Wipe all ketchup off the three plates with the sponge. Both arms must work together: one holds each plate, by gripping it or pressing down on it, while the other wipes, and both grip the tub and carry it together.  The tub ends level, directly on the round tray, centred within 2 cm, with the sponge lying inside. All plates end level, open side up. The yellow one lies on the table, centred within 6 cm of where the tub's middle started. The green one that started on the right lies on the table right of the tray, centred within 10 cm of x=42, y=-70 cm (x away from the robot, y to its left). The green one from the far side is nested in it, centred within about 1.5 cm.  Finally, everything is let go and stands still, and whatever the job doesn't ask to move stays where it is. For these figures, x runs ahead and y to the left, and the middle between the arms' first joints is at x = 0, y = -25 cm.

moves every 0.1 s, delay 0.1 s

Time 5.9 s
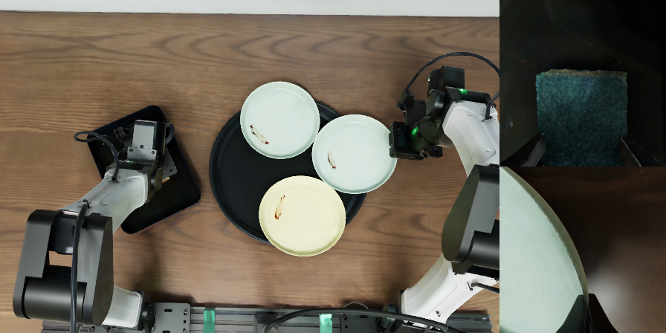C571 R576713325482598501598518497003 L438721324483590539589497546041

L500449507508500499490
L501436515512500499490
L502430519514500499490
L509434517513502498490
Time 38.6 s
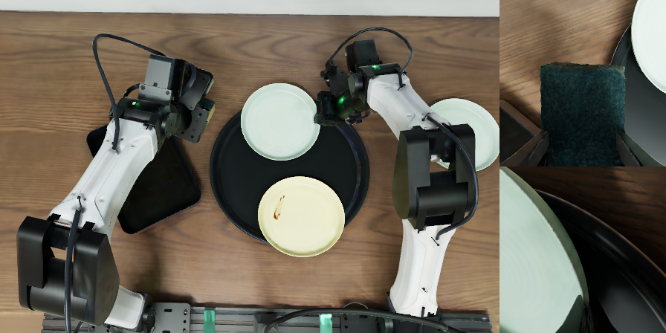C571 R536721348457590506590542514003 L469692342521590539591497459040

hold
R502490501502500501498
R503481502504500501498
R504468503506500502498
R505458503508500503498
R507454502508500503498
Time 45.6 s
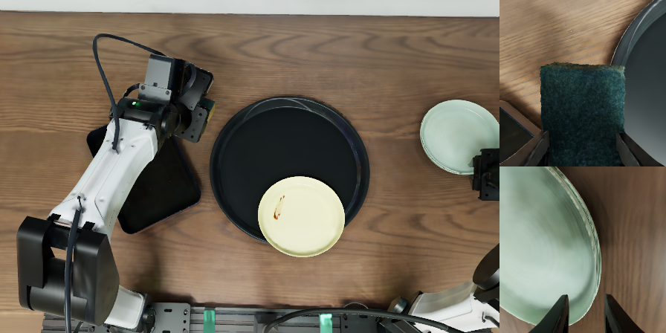C571 R617711317495591541502541409023 L469692342521589540591497459040

R488446496506488493500
R475454491503481495500
R456463484499471497500 L508501494499502500490
R444467483498464498500 L516502489499505499490
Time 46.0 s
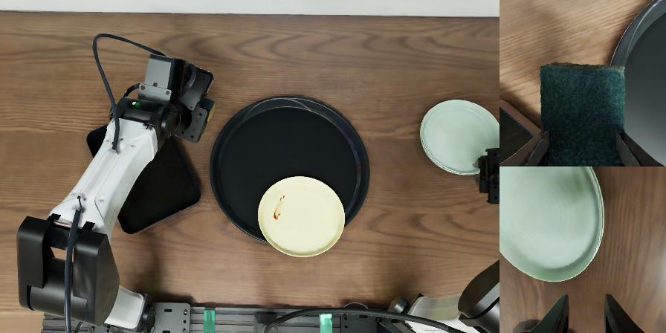C571 R611700311491592539510540409023 L469692342521589540591497459040

R435471482499459498500 L533503476497511498490
R434474481501458498500 L548504464496516497490
R433483476501457498500 L561502454495520495490
R431492471499457499500 L567499448495522493490
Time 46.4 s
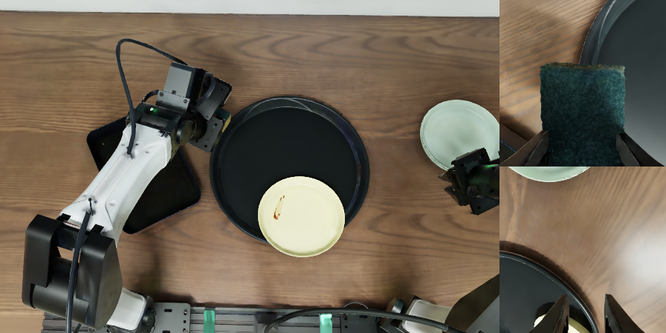C571 R589693303475593526544534417023 L480695336525591534586495449040

R430502467498458500500 L568497446495523492490
R432506466499459500500 L568498444494523492490
R438507467499463501500 L563498447494521493490
R443507469500467501500 L558498451494519493490
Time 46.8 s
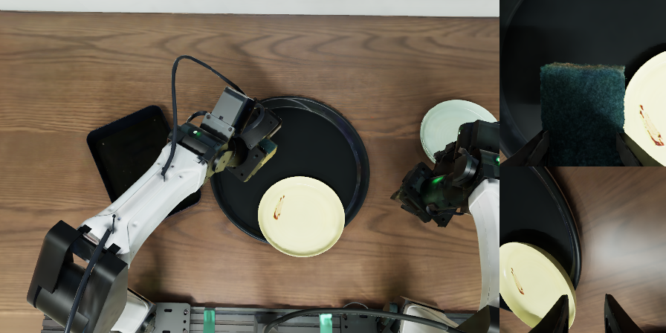C571 R566695293467594508576532443023 L504696320537590522569489429040

R458504476500475501500 L543499462495514494490
R469502481500481501500 L532500472495510495490
R484499490501489501500 L518500484496506497490
R492498493501494501500 L511501490497503498490
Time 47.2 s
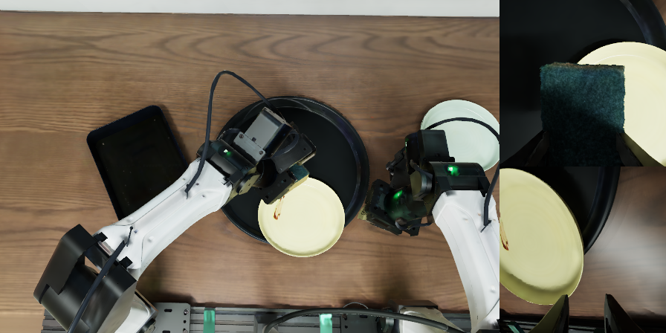C571 R553698286465594496588531464023 L517696309544589512557483420040

R496497496502497501500 L507498495498501498490
R497496496502497501500 L506497496
R497496497502497501500 L505497496
R497496497502497501500 L505497496
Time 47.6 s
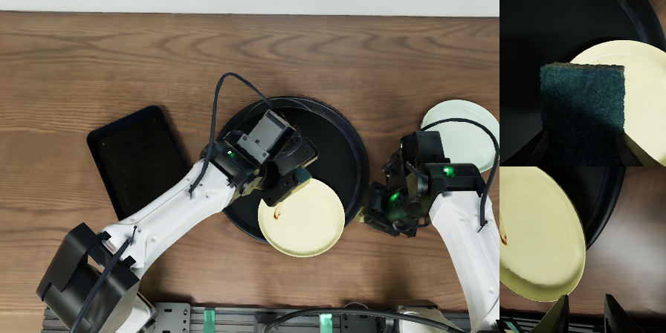C571 R552698285465594496588531466023 L518696308544589511556482419040

R497497497 L505497497
R498498498 L504497498
L502498499
L501498501
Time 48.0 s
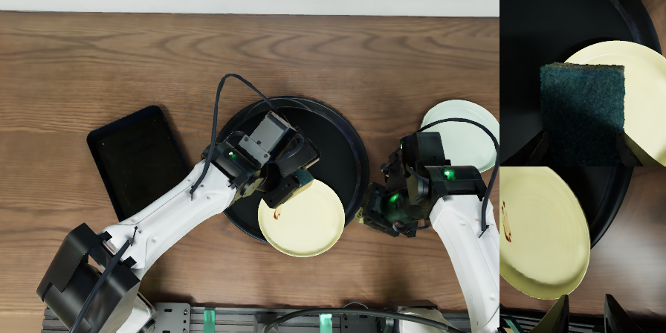C571 R551697285464593497589533468023 L519696307545589509556480419040

L501498501
L501498501
hold
hold
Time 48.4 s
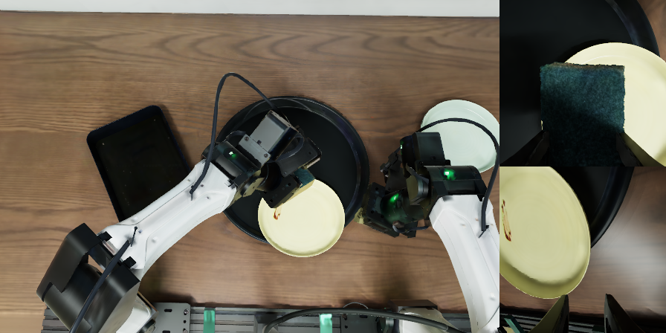C571 R551697285464593497589533468023 L519696307545589509555480419040

hold
R498508499499502500506 L501506500499501501490
R496516497498504500506 L501512500
R494530495497507500500 L502522499497501501490
R492538495496510500500 L503529497497501502490
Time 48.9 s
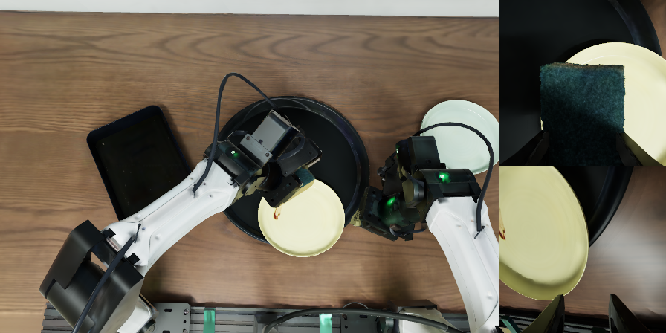C571 R550700283464593496589533468029 L520697308545589509555480419040

R491538494495510501500 L500532494495501503490
R491535495495509501500 L497532491495501504490
R491529497495507500500 L494524491495500503490
R492524498496505500500 L494517491496500502490
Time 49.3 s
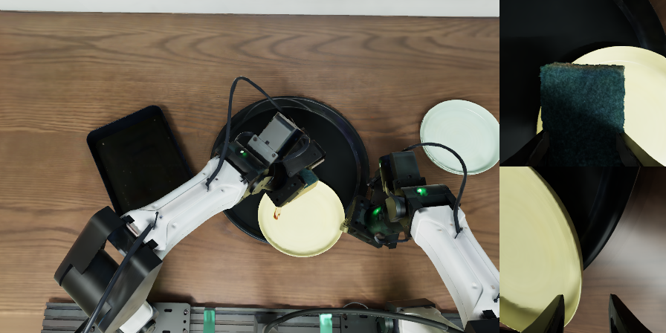C571 R547712282463593497587533463029 L522703309545589507555479419040

R493516500497504500500 L494513492497500502490
R493510501497504500500 L494512492497500502490
R495506502497504500500 L493512492497500502490
R498504502498503500500 L493512492497500502490
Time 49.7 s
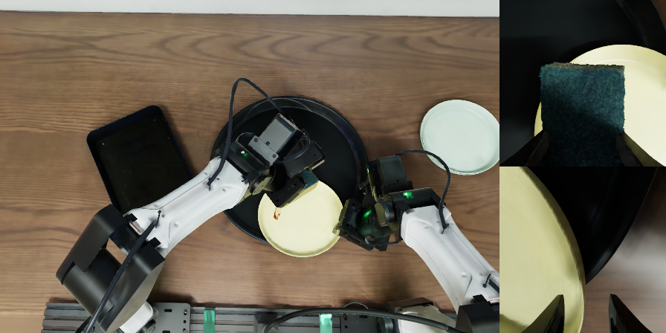C571 R545716282463593496586532461029 L522704308545589507555478419040

R500503502499503499500 L494510494
R500503503 L497505497
R500503503 L499502499
R501503503
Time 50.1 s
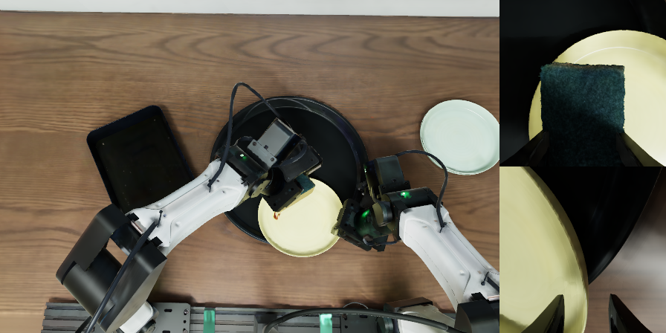C571 R544717282463593496586532460029 L521706307544590505555477420040

R501503501
R501502501
hold
hold
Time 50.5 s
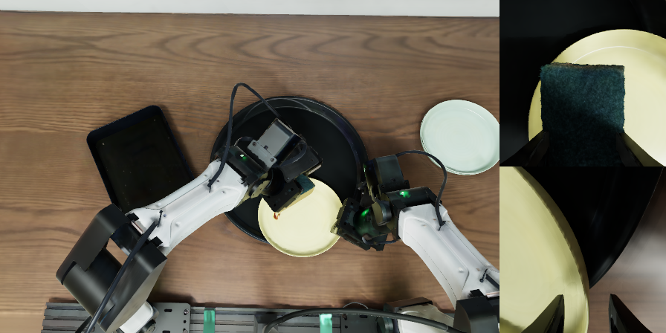C571 R544717282463593496585532458029 L521707307543590504555477420040

hold
hold
R501500501500500500472 L501510499
R501500500500500500471 L501520498
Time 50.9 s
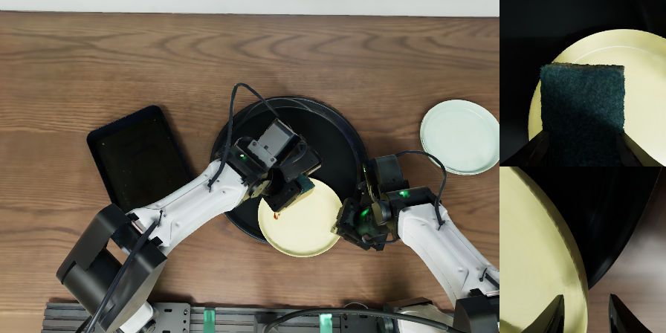C571 R544717282463593496585532458019 L521707307544590505555478419040

R501500501500500500492 L501530495
L500533493
L500527493
L500521494
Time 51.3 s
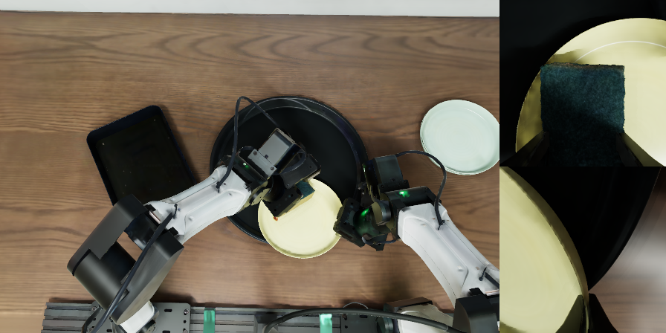C571 R544718282464593496585531458003 L522716306545589505554477419040

L496514495499493503490
L494511494499487505490
L489509492498477507490
L484508490497470509490
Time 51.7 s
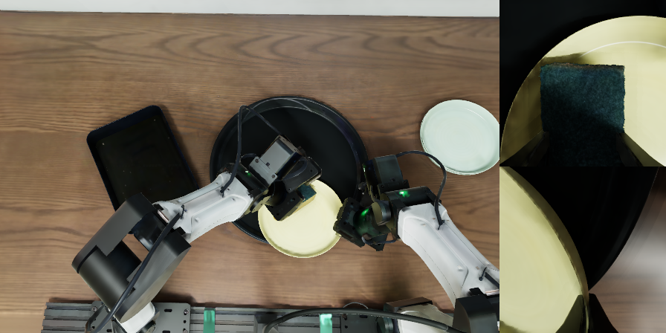C571 R544718282464593496585531457003 L523718305545589508558477422040

L482508490496470508490
L481509492496473508490
L484510495497487506490
L487510498498501504490
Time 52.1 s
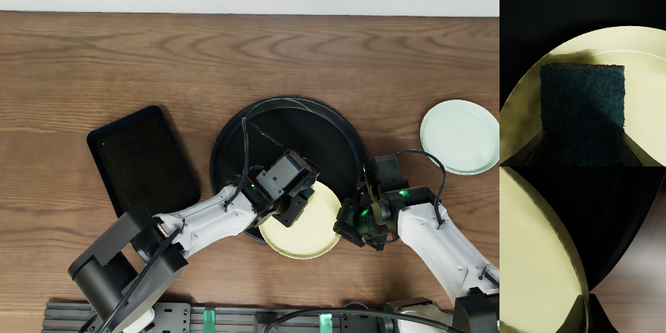C571 R544718282463593495586532459003 L522718304540590517575479437040

L491510500499517502490
L496511501500530500490
L502511502501540499490
L508510503502546497490
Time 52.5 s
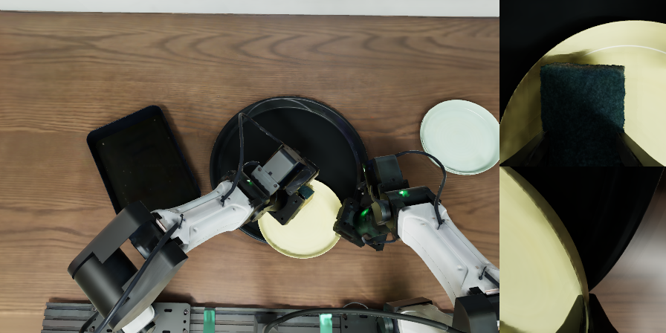C571 R544718282463593495585531457003 L522718305544589511566477428040

L510508501502544496490
R499499499501496501498 L512508498502541495490
R498499499501496501498 L509508495502528497490
R498499499501496501498 L505508494502515499490
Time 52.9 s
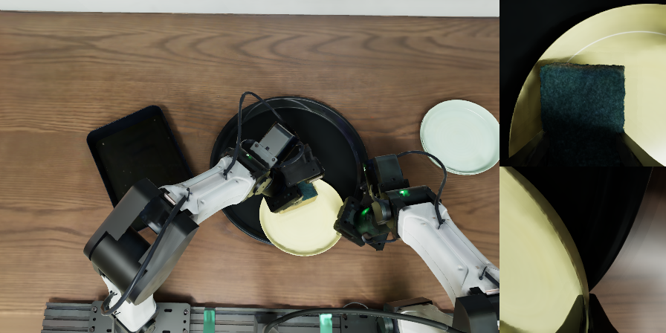C571 R545718283464593496584530455003 L525719307548588495536476410040

R498499499501496501498 L498507492500497502490
R498499499501497501498 L494508491498484504490
R498499499501497501498 L489508489497470507490
R498500499 L484507487495460509490
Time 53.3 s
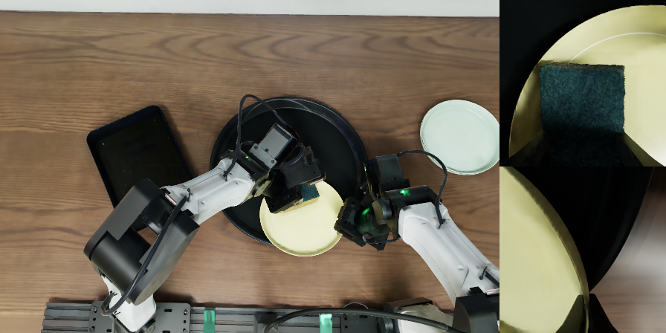C571 R545718283465593496585530457003 L525719306550587499536478409040

R497499500 L480508488493455510490
R497499501500503502498 L477508490494454511490
R498499501499505501498 L478508493495461510490
R499499502499506501498 L480508495496469509490
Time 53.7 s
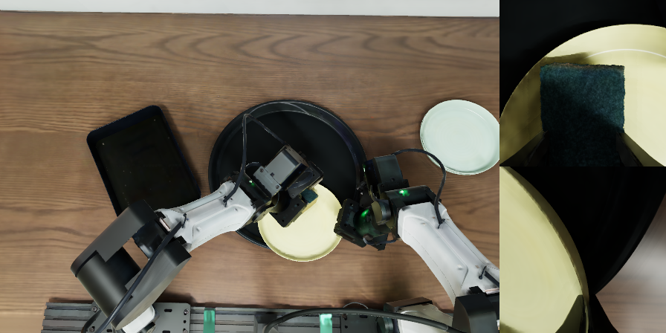C571 R545718282464593494587531463003 L524718303544589512566478428040

R500499502499506500498 L489506492497479508490
R500499502499505500498 L498502488498486506490
R500499503500505500498 L504498485498490505490
R500499502500504500498 L510494483497494504490
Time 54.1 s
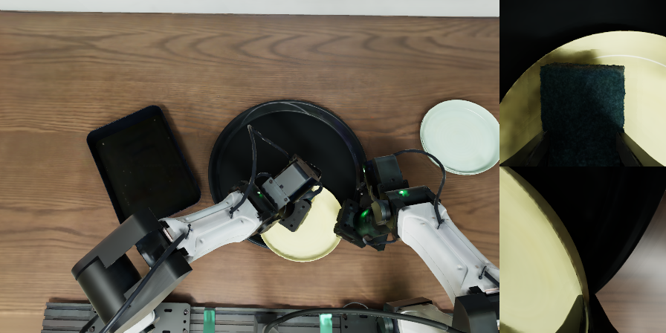C571 R544718282464593494587531461003 L523719302537591520579481442040

R500499502500504500498 L509481486498496500490
R500499502 L507469491500498496490
R501499502 L504453497502499493490
L505439502504499491490
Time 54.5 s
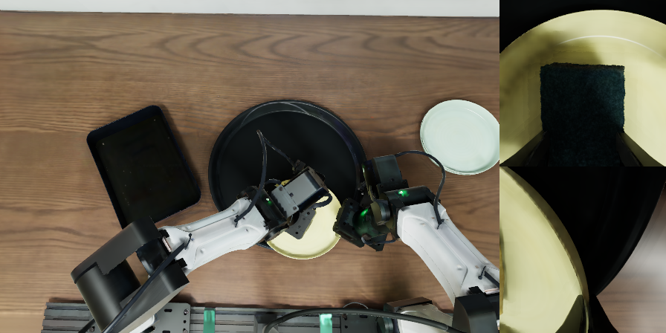C571 R544718282463593496585531457003 L523716297532593519582483446040

R501500498500497500498 L502432509508498490490
R501501497500496500498 L497429513510497490490
R501501497500496500498 L473446513510494495490
R501501498500497500498 L452461515510491500490
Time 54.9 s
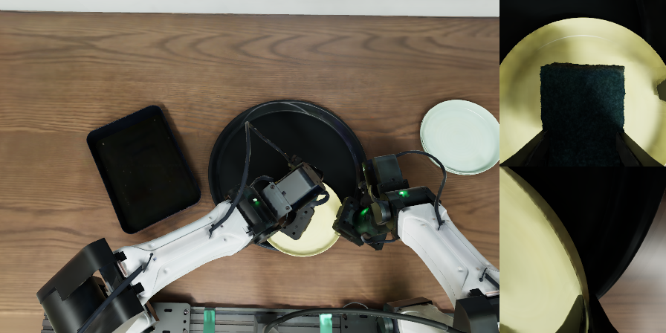C571 R544717283463593497584532457003 L521702296537591521581479446040

R501501498 L431475515510487504490
R501501498 L417487512509486509490
L416490511509487511490
L420489511510489511490
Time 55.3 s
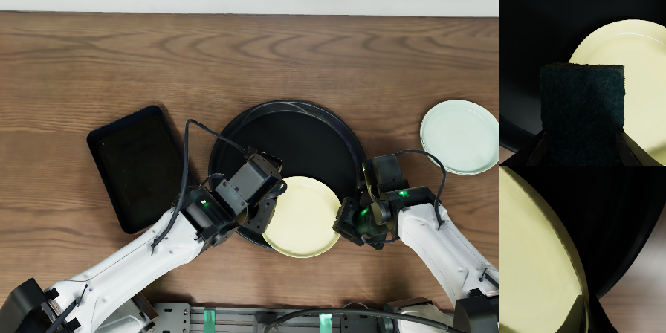C571 R544717283463593497585532459003 L500695299531590530589483457040

L438490510509492510490
L453492508508495509490
L472494505506498507490
L482495503504500506490
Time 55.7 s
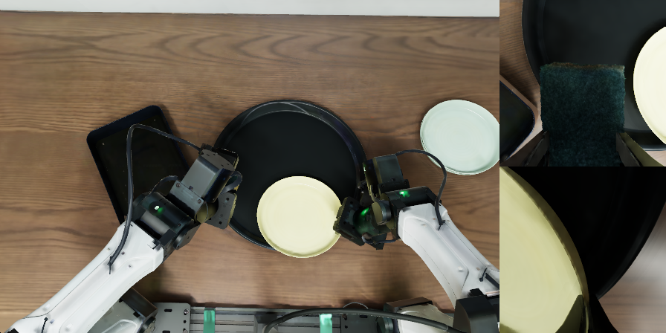C571 R544717283463593497585533459003 L482694301522590537594491466040

L488495502504500505490
L490495502504500504490
L490495502504499504490
L490494502503499503490
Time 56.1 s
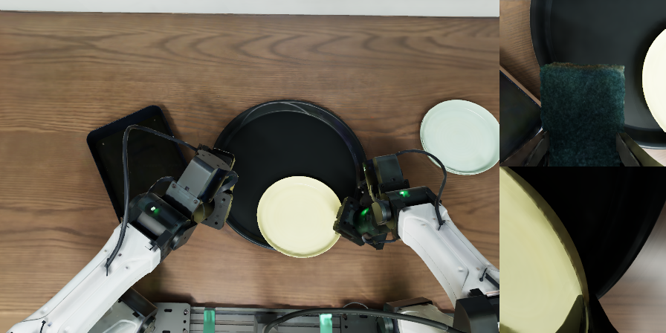C571 R544717283463593497585533459003 L481694301521590538593493465040

L492495502503499503490
L495497502
L498498502
hold
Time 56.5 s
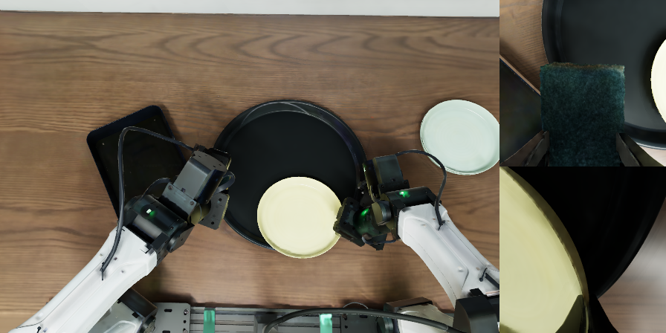C571 R544717283463593496585532459003 L479693301518590541594496466040

hold
hold
hold
R502491499 L493499504500496499490
R503482498 L485499508500491499490
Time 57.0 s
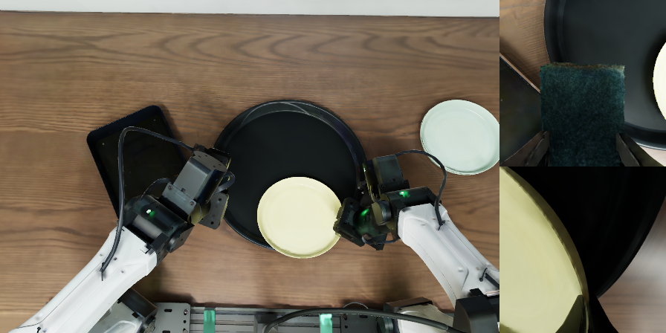C571 R544717282463593495585532458003 L478692302518589541594497466040

R504468502 L468500516500482499490
R503457511506499500498 L456500523500474499490
R507452515509499501498 L443500529500466499490
R512453513509499501498 L437500533499462499490
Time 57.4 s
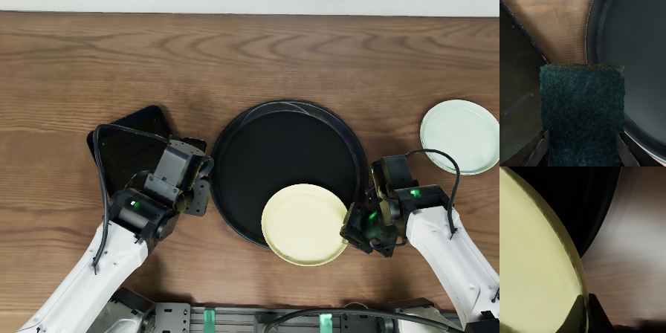C571 R546709278464593490585528455003 L466693307509590544599497486040

R527466509510502500498 L437499537500461499490
R539478507512503500498 L439495540503461498490
R556490502513505499498 L452504535504468498490
R566498498513505498498 L462513530504474499490
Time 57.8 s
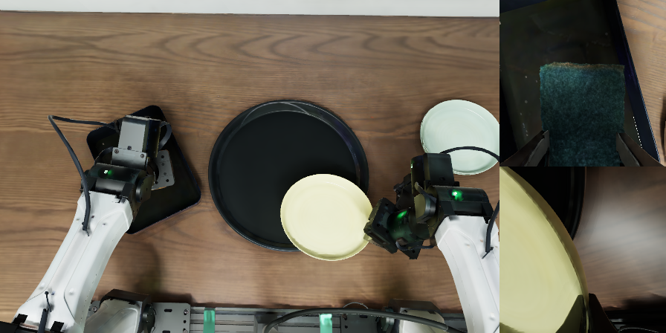C571 R557700278463593499579531447003 L444695316490591541596499526040

R571504493512504497498 L478526520503483499490
R571508488510502497498 L487535513502489499490
R569509487509501497498 L495545503500493499490
R569508489510500497498 L497552496497495499490
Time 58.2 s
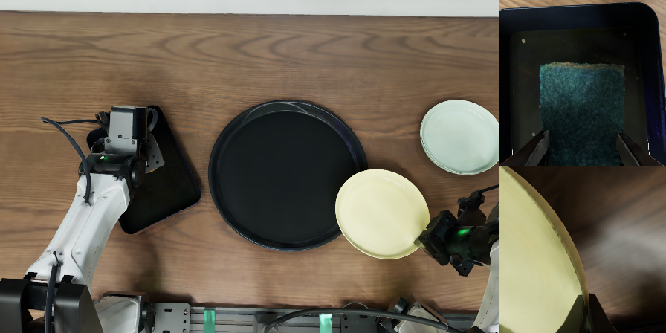C571 R581702274465592514567536435003 L436702323484588544591496542040

R559511495510498496498 L498545495497497499490
R551514501510497494498 L499538496497497499490
R531524504507495496498 L499528497498498499490
R518532505505495497498 L499524497498498499490
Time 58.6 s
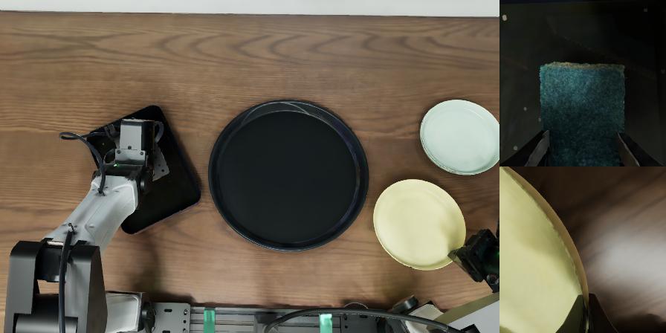C571 R599708270467592522564539434003 L436715323483589543590496543040

R505533504503496499498 L499516497498498499490
R497532500501497502498 L499511497
R498524501 L499508498
R499519501 L499507498
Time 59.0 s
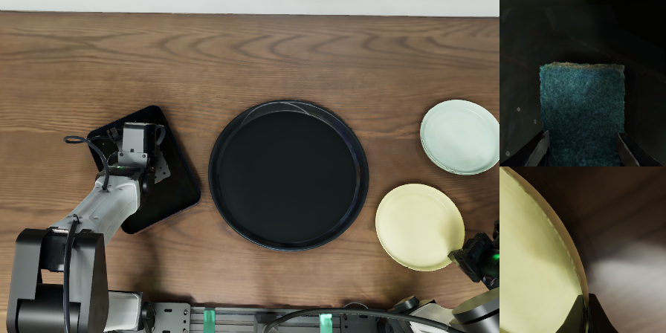C571 R602719271468592524566539436003 L436718323483589542590497543040

R499511501 L500507498
R499505501 L500508498
R500502502 L500506498
R500502502 L500504498
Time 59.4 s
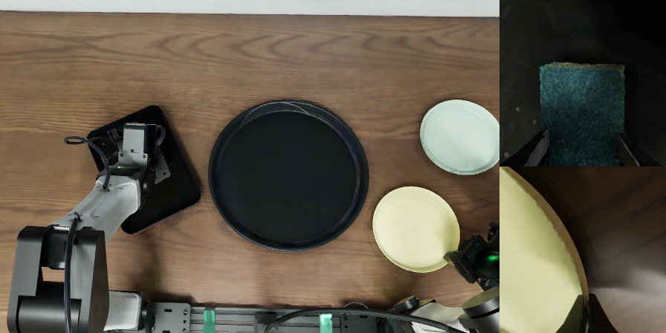C571 R601722271468592524566540436003 L435719323483590541590497544040

R501502502
R501502502
R500501502
hold
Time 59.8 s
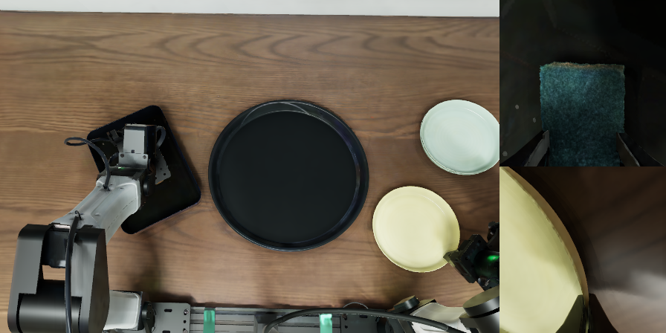C571 R601722271467591524566540437003 L435720322483590541589496545040

hold
hold
hold
hold
R500500500500500500524 L500499500500500500531
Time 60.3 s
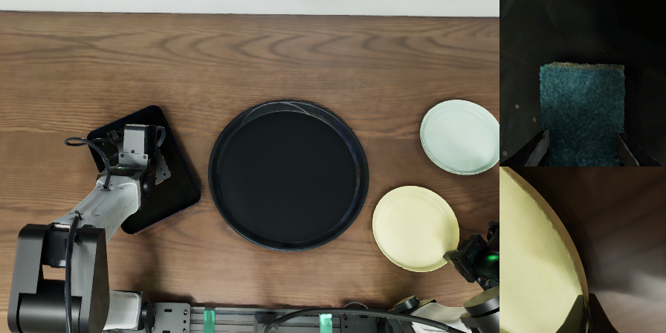C571 R601723271467591524567541438003 L435720322483590541589496545040

R500500500500500500524 L500497500500500500531
R500490500500500500515 L500497500500500500525
R500480499 L500497501
R503466500 L500489501
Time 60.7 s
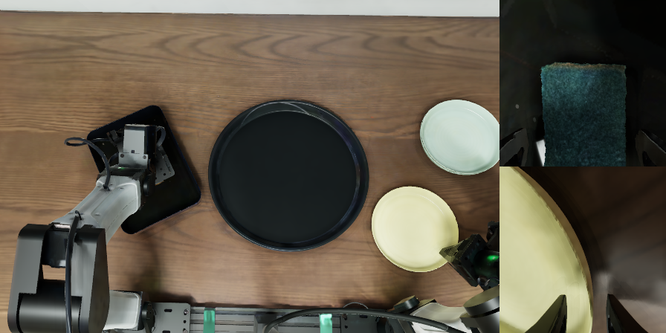C571 R600722271465590524566542437026 L435720322483590541589496545070

R511455505502500494500 L500481501502500500500
R513450506503499492500 L501466504505500500500
R509449505503499493500 L501451510508500500500
R495458509503497494500 L501443514510500500500
